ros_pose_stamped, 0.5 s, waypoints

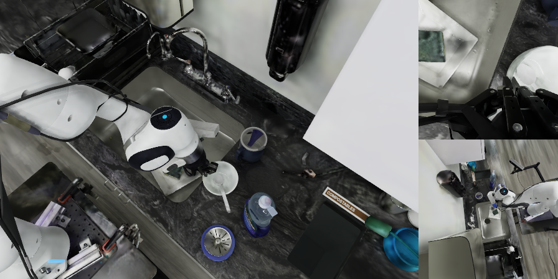R 502 -226 63, 15 -18 -97, 35 -91 22, 6. Camera 261 -477 955, 34 32 -88, 65 -76 -2
pose: {position: {x: 0.5016, y: -0.2255, z: 0.0630}, orientation: {x: 0.976, y: 0.184, z: 0.055, w: 0.104}}
gripper: {position: 0.0059}

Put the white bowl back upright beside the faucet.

pose: {position: {x: 0.5447, y: -0.1891, z: 0.1739}, orientation: {x: 0.960, y: 0.256, z: 0.061, w: 0.099}}
gripper: {position: 0.0000}
